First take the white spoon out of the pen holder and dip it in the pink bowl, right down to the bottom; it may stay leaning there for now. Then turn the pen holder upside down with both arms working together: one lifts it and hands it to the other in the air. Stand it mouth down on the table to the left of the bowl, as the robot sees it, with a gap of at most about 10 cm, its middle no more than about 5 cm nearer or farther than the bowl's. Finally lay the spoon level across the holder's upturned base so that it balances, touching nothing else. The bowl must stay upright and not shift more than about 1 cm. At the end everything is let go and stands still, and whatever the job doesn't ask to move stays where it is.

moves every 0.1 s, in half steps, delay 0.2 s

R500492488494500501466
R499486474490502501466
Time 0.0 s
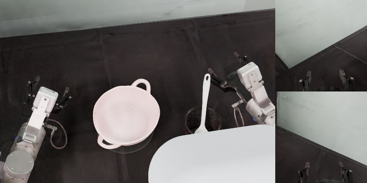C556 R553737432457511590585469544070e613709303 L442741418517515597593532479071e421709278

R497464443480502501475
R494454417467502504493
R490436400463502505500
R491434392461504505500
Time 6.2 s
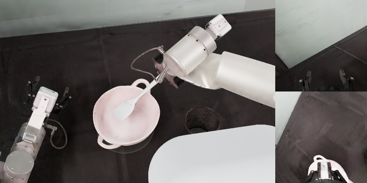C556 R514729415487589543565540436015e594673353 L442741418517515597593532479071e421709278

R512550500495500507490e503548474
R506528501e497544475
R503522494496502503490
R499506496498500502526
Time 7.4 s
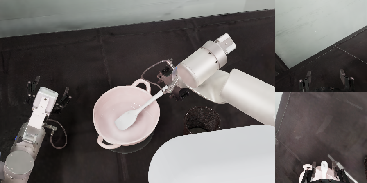C556 R516742416481590539561542433039e595688346 L442741418517515597593532479071e421709278

hold
hold
R503486492
R506470487
R513454475504492497500
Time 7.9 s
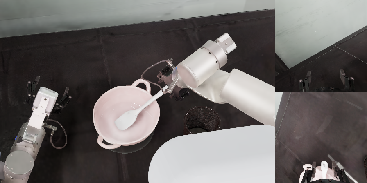C556 R516741415481590539562542433039e596687345 L442741418517515597593532479071e421709278

R518442468507482493500
R521458462514466488495
R521478460518456482495e548486486
R522492454519452478500
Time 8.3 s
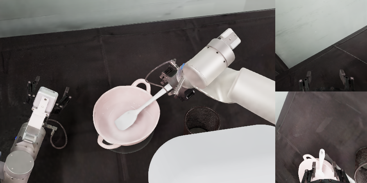C556 R519733409480590540570541441039e601685345 L442741418517515597593532479071e421709278

R520492454517450480500
R520492454519450480500
R521490458519452478500
R520496452519450478500
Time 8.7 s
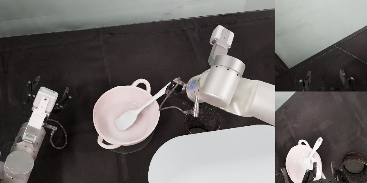C556 R522730400478587544590536475035e610682342 L442741418517515597593532479071e421709278

R522498450519450480500e551458482
R525504445519450480500e551458478
R527504447519450478500
R525508445517452478500
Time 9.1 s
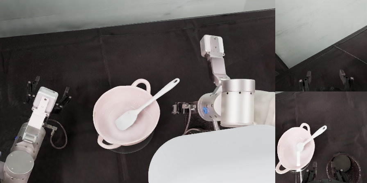C556 R526729390474584547596522514035e619676338 L442741418517515597593532479071e421709278

R525508447517452480500
R519508458514464486500
R516506470509478489500
R506504483503488494500
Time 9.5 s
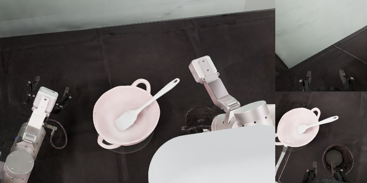C556 R530730380469582548587504548035e627671333 L442741418517515597593532479071e421709278

R503502492
hold
hold
hold
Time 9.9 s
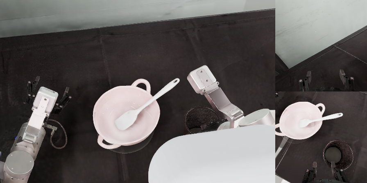C556 R531731377468582548583500555035e629670331 L442741418517515597593532479071e421709278

hold
R497508508
R494516513
R487534523
R480546528
R483546526
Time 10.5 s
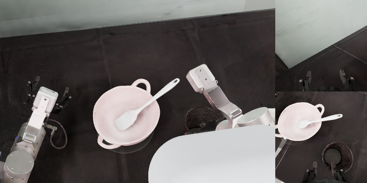C556 R530733379468582548583500555035e628670332 L442741418517515597593532479071e421709278

R485538520
R491526511500502500465
R493516505500500500465
R498508502500500500477
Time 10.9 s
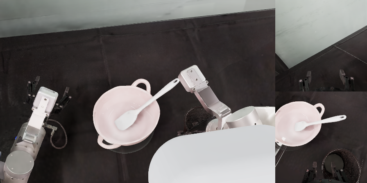C556 R527740384469582548584500555030e625674334 L442741418517515597593532479071e421709278

hold
R500492498 L504496499499500494500
R500480498498502502500 L506494497498500488500
R498448500499502506496 L517484494493500473500
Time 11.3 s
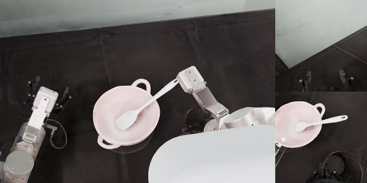C556 R527741385469582548584500555005e624674335 L442741418517515597593531479071e421709278

R501424506501504508496 L523478493491500461500
R499412510500506512496 L529470492492500453500
R497410512500506516496 L530472490490500450500
R487420525499512528496 L532470490490500450500
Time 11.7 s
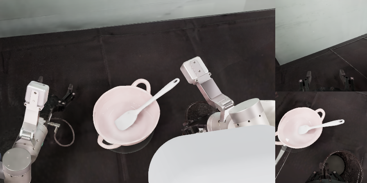C556 R526731384466581547585505553005e626671334 L445737417520516597597509478071e422710276

R479432536497516538496 L532468490490500450500
R478444544495520544496 L532470490490500448500
R476452545494524548496 L532470490490500448500
R476456547494524550496e506524481 L530470490490500448500
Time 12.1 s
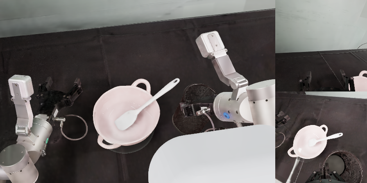C556 R523716388452573549585525546005e629668332 L451732415526515595594471479071e426712274

R474460545492522551496e502530484 L530468488490500448500
R474462545490524551496 L530468488490498450500
R472464545492522551496 L530470490488498450500
R468474544492522551496 L532470490490500448500
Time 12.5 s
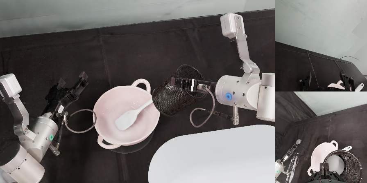C556 R517706398437555555576557530005e630672329 L458726413531512594576437483071e432715271

R472488547490522549496 L529470492490500448500
R468502546492522549497 L528472489488498448500
R468512548492522551496 L528468489490498450500
R466520544490520551497 L534474498490500452500
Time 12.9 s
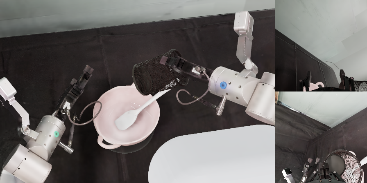C556 R511700408430533563554583516005e627679328 L464720411534507594548413490071e440718270

R468520546490522551497 L537480507490500454500
R468516544490522549497e428588483 L540486521491498459500
R468518542490520547496e420588478 L542490532494498465500
R478514532492514535497 L533496528497500475500
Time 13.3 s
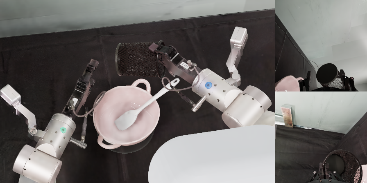C556 R505702418432511572522597505005e617692328 L471715411535503593516401497071e450720270

R485512520495510522497 L524498519498500486500e498500520
R495502509499506510497 L511500509497500494500e485498508
R498504502e489514491 L506502503
Re495508491
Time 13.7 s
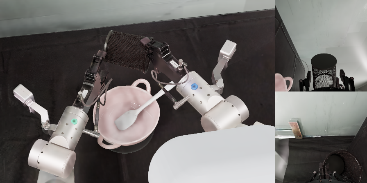C556 R501704423437500578501600501005e607702325 L477714416535499594500400499071e455720274

hold
hold
hold
L499500510
